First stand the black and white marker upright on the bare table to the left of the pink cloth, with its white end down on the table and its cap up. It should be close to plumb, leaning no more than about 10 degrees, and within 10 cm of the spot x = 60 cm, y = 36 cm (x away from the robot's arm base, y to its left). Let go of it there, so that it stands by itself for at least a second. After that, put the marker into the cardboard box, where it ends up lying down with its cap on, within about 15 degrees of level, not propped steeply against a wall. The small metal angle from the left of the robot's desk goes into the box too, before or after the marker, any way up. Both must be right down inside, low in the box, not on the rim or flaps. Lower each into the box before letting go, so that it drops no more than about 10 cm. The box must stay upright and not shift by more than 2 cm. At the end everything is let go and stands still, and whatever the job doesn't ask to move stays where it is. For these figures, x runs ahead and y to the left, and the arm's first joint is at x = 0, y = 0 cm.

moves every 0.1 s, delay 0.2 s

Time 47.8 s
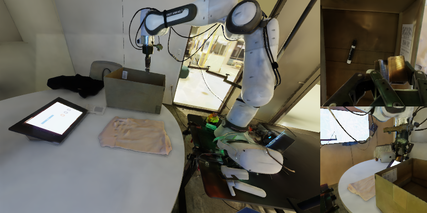C532 R482550455510600501501501400043e584470400

R473582538498498507490
R481587526498498505490
R487589516499498504490
R492588511500498503490
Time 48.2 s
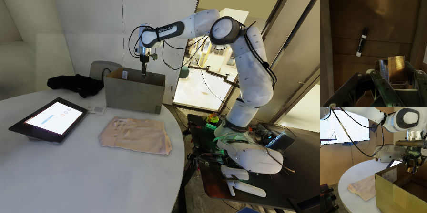C532 R474573469503600500501500400043e575483410

R496586509500498502490
R499585508
R500574508
R499563508502499502490
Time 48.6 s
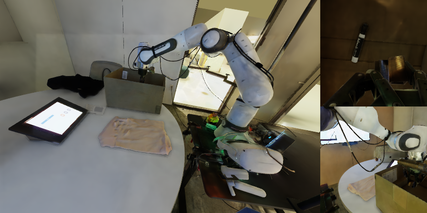C532 R472598470503600498501498400043e570494414

R499544508502499502490e491520504
R499528508502499502490
R498514507
R497506506
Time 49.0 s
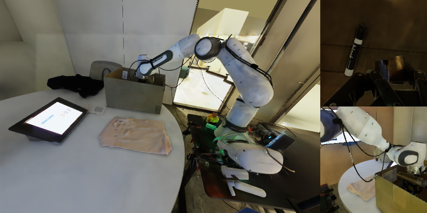C532 R472614470503600499502499400043e567500416

R497504507500500503523
R498504507500500503523
R500505506500500502523
R500505503499500502516
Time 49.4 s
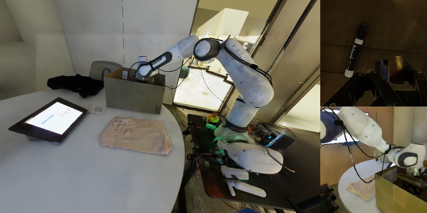C532 R472614471502600500502500400050e567501416

R500504500499500501507
R500503499
hold
hold
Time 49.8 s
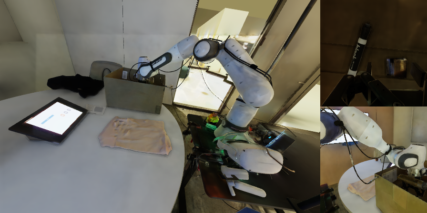C532 R472616472501600500502500400066e567502416

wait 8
R500492499
R500486499
R500470499
R502457499
R504439498
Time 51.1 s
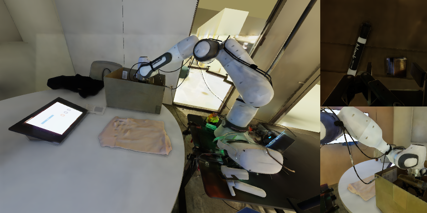C532 R471615472500600500502500400066e567501416

R507426496
R509418495498499497500
R510416495498499497500
R510417495499500497500
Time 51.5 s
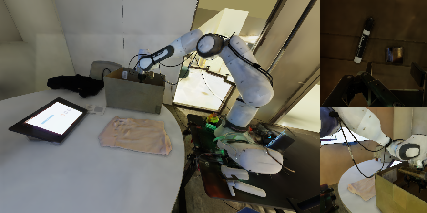C532 R469596473498600501502501400066e570494414

R510420495
R509426495
R508432495
R508445496
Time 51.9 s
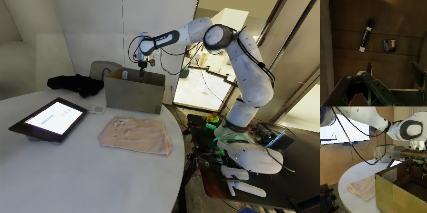C532 R470571473499600501503501400066e574486411

R507457497
R506475497
R505488498
R505496497
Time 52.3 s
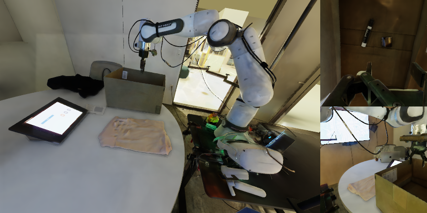C532 R470556472498600501503501400066e575483409

R505499497
R505499497
R505499497
R503499498
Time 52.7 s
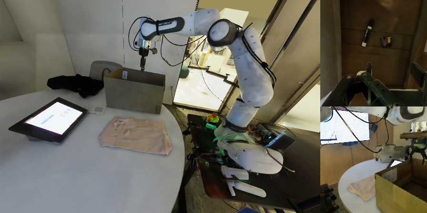C532 R471556472499600501503501400066e575483409

R501499499
hold
hold
hold
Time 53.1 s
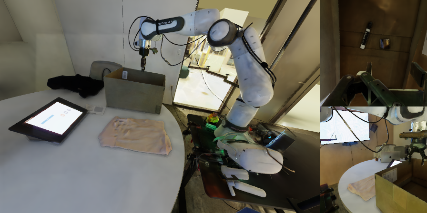C532 R471555471501600500503500400066e575483409

R500501502
R500501502
R500501502
hold
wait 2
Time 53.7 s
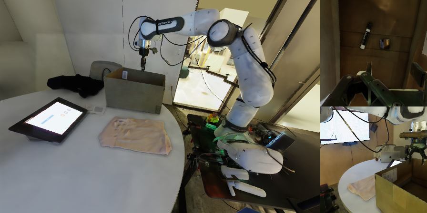C532 R471555472501600500503500400066e575483409

hold
hold
hold
hold
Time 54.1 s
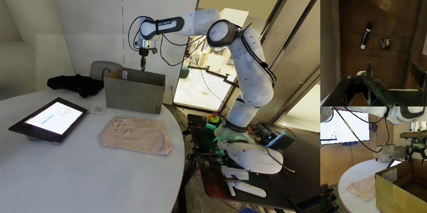C532 R471555472501600500503500400066e575483409

hold
hold
hold
hold
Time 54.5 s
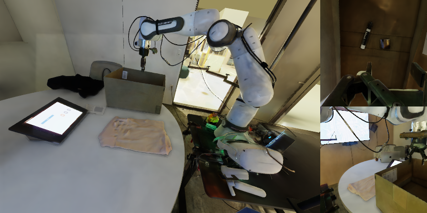C532 R471555472501600500502500400066e575483409

hold
hold
hold
hold
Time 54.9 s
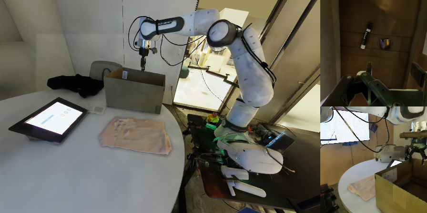C532 R471555472501600500502500400066e575483409

done
